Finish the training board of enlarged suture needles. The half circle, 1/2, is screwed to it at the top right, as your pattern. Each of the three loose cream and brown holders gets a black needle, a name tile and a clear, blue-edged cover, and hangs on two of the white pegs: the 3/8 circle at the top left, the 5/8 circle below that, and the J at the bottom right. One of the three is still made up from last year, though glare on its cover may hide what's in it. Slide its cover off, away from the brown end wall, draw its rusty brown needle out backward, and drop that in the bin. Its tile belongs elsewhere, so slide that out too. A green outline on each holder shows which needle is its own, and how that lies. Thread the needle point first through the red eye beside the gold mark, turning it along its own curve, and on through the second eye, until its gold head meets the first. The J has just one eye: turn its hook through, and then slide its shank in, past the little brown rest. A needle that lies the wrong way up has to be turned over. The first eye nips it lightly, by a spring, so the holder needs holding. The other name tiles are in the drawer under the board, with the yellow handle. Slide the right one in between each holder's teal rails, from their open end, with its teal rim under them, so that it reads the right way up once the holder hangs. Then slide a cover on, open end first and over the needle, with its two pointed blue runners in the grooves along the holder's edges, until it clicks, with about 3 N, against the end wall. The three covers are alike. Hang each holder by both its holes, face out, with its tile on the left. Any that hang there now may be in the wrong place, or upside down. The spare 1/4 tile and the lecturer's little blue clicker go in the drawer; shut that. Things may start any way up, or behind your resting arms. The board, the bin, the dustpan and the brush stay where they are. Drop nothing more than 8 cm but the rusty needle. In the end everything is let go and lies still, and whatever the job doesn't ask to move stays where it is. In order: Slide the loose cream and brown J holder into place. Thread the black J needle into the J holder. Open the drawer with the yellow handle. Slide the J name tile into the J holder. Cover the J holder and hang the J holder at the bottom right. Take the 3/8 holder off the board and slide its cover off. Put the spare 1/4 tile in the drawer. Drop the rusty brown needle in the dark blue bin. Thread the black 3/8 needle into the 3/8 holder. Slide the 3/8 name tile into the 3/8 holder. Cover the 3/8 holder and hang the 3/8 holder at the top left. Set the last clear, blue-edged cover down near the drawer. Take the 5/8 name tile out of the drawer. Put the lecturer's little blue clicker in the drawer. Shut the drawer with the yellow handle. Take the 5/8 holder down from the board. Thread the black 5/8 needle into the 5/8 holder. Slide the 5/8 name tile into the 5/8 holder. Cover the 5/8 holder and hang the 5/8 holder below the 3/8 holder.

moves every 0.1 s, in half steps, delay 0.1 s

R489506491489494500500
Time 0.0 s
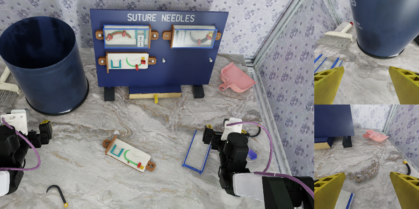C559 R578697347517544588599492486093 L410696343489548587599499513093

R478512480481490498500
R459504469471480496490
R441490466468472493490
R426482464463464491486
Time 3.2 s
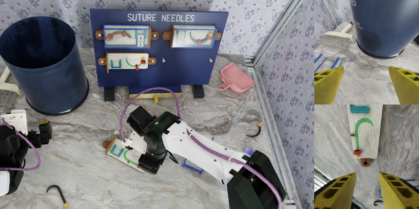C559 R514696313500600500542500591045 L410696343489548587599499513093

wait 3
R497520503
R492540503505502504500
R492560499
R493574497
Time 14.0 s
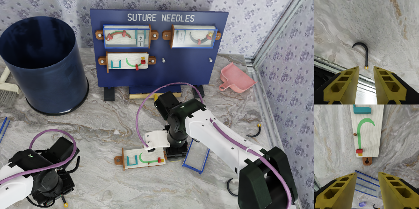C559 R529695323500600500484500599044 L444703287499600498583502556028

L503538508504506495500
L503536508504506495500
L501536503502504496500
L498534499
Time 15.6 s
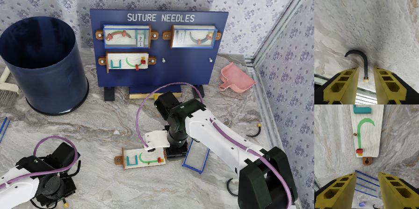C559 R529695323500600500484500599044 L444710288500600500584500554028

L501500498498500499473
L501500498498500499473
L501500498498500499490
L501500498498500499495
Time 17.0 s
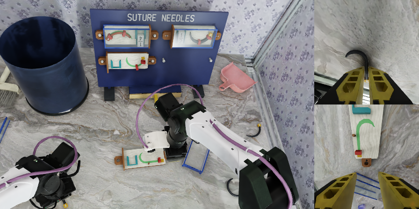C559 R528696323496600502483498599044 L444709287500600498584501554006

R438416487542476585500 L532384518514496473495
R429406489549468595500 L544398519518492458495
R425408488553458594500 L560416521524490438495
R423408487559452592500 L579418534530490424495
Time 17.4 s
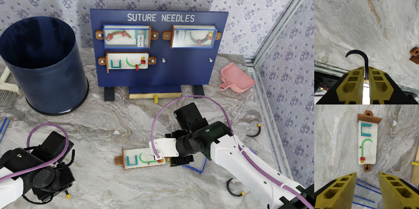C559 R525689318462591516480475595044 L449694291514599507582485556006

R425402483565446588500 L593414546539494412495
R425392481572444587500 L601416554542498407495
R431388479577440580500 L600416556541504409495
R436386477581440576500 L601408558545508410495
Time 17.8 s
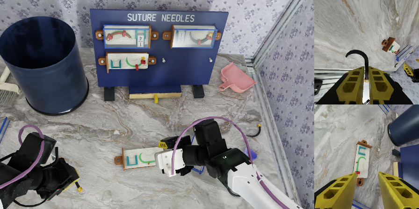C559 R518683315429565525478445580044 L458686295548585521567449554006

R442386473581440569500 L595402558546514417495
R448390469584442564500 L590396554546516422495
R454392465584442557500 L582392552546520426495
R462400462582444552500 L577396548546522433495
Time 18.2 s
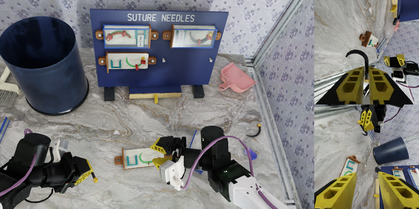C559 R509672312407530520483415549044 L471679301577556529543419540006

R466416462576448545500 L571404543544524438495
R472426458574450540500 L567402537544526443495
R476434459567456533500 L565400532545528445495
R482442460558462527500 L563400527546530448495
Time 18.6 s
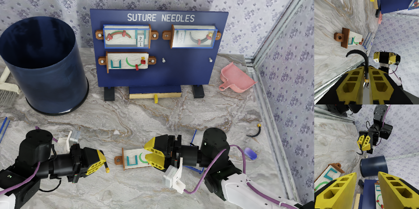C559 R505666310401511508491403523044 L479675307589536527528409530006

R487456464545470521500 L560402521546534452495
R489466469535476515500 L561406515546536454495
R491474475524482510500 L559408510543534460495
R494478478517486507500 L554404510543532464495
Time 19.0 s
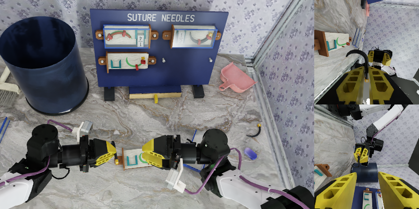C559 R503662308400502498498400504044 L487672312597516517513402518006

R495482481513490505500 L544406510539524469495
R496484483509490504500 L534418508532518475495
R496486483509490504500 L522436499523512482495
R497488488507492503500 L517446496519510486495
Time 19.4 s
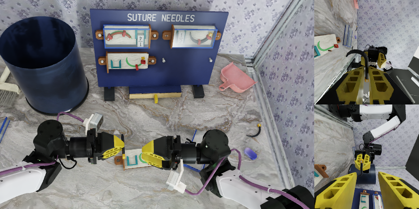C559 R503661307400501496499400502044 L491666314599506511505400508006

R497490492506496502500 L515450495516508487495
R499494497 L514454497515506489495
R500494500 L514456497515506491495
R500496500 L514458497515506491495
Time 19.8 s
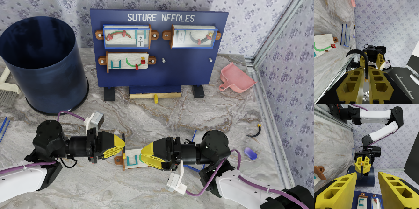C559 R503660305400500493500400499044 L491664314599504510503400506006

R499496502 L512464498514504493495
R499496502 L505476498509502495495
R499496502 L503486499
L500492500
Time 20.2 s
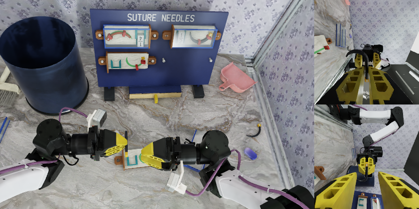C559 R503660305400500493500400499044 L493661314600501508501400501006

L500494500
hold
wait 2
R488500503498502499500
R473500506496502498500
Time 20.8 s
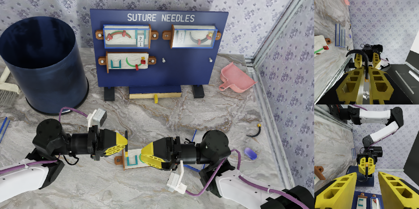C559 R502659305400500493500400499044 L493660314600500508500400501006

R465502505
R467510512493504497500
R471520516489508495500
R472526519487508495500
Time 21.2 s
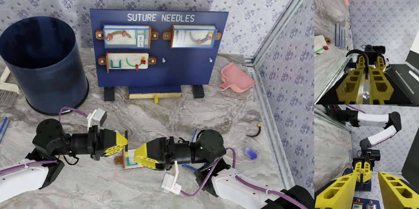C559 R497656303401499489502400495044 L493660314600500508500400501006

R473526517487508495500
R473524517489508495500
R476522516489508495500
R478522517489508495500
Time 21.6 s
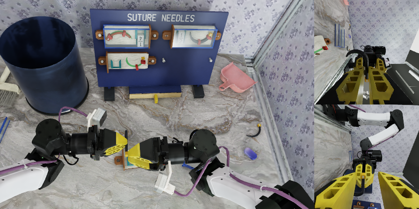C559 R494657303401499489502400496044 L493660314600500508500400500006

R484520517489508495500
R490522518489508495500
R495522517489508495500
R496522516489506495500
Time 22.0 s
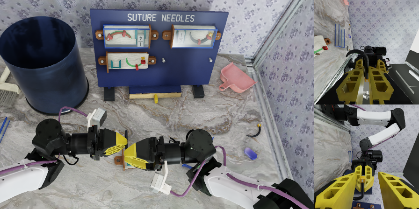C559 R492657303401499490502400496044 L493660314600500508500400500006

R496522516489506495500
R496522516489506495500
R497518512491506496500
R499510508494504498500
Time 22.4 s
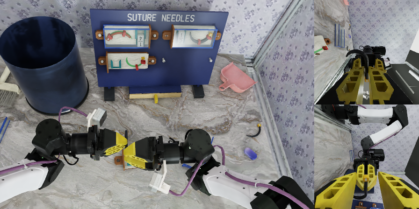C559 R491659305400500491500400499044 L493660314600500508500400500006

R501506503
R500504500
R500504500
R500504500
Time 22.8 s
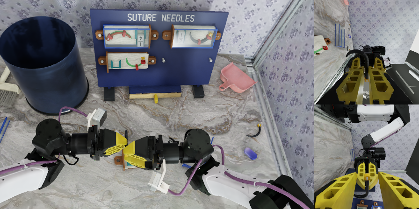C559 R491659305400500493500400500044 L493660314600500508500400501006

hold
hold
R501502498500500500460
R501502498500500500460
R501502498500500500478
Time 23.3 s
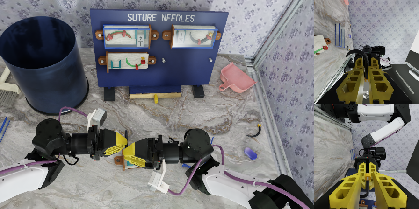C559 R491659305400500493500400501017 L493660314600500508500400501006

R501502498500500500490
R501502498500500500490
R501502498500500500490
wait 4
L500500500500500500522
L500500500500500500522
L500500500500500500517
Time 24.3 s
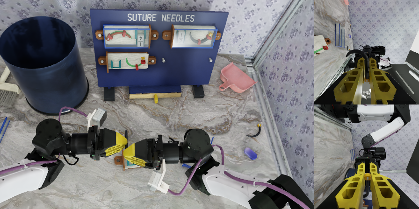C559 R491660305400500493500400501011 L493660314600500508500400501026

hold
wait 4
L482500497500502500500
L465500491500504500500
L437504491500502500500
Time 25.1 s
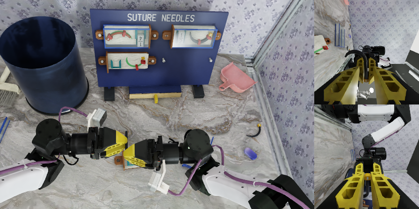C559 R491660305400501493499400501011 L492659314600500507500400500027

L413514491497500501500
L429540487510498507505
L456556486526500511505
L483568484549502517507
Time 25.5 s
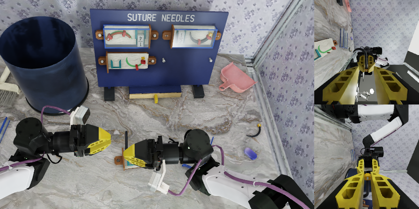C559 R491660305400501493499400501011 L481660316599501512501400499030

L492580488564500523505
L495594491571500528507
L497604497574500529505
L496612500575500532508
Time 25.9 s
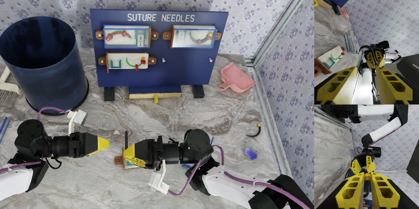C559 R491660305400500493500400501011 L480667314599506512510408461040

L497616501577500535506
L498612499578504537500
L497610497579508540500
L497610497579512540500
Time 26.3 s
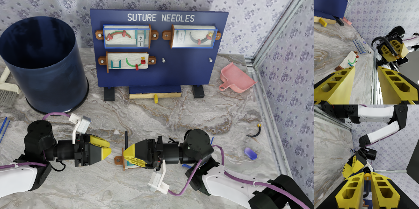C559 R491660305400500493500400501011 L480679316598515515521433429045

L497608497580516541500
L497600497575518538500
L498588499573520538500
L498572499565520532500
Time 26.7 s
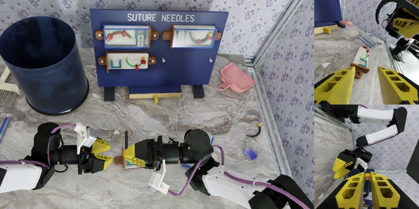C559 R491660305400500493500400501011 L481689316596525516524463410045

L499564497556520528500
L498556495541516522500
L499550493530514517500
L497542492517510511500
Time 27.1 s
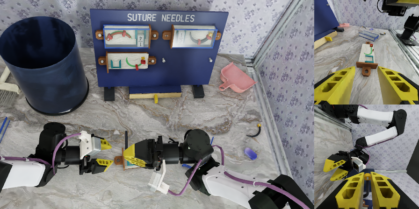C559 R491660305400500493500400501011 L481694317594530516519493402045

L497536492507506509500
L498530490499504506500
L498530490496502505500
L498528490494502504500
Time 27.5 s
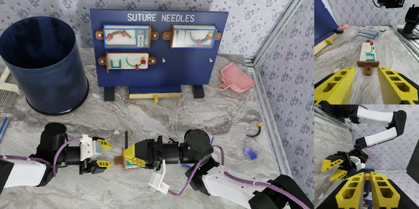C559 R491660305400500493500400501011 L481696317593532516517502401045

L498528490494502504500
L499524491494502504500
L499516493
L500508496
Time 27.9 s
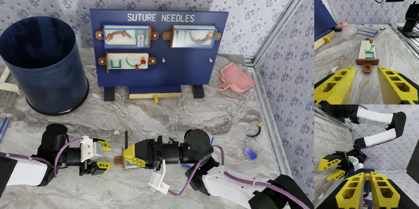C559 R491660305400500493500400501011 L481698316593533515516500401045

L500504496
L499504497
hold
hold
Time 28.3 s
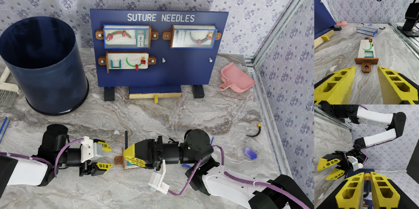C559 R491660305400500493500400501011 L481699316593534515516500401045

L516510504502500501500
L530520511506500501500
L538530514504500500500
L538526523505498498500
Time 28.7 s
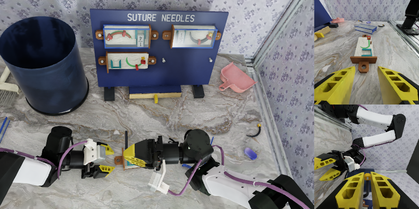C559 R491660305400500493500400501011 L483704314592536512514498401045

L524516525506494496500
L513520516502494496500
L505506513502494496500
L502500512499494497500
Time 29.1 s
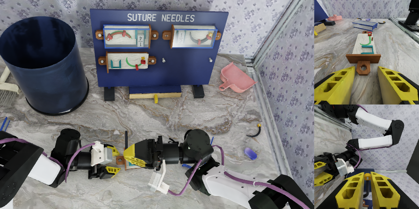C559 R491660305400500493500400501011 L487708315593536512513500401045

L501502509
L499502506
L499502506
L499502506
L499502506
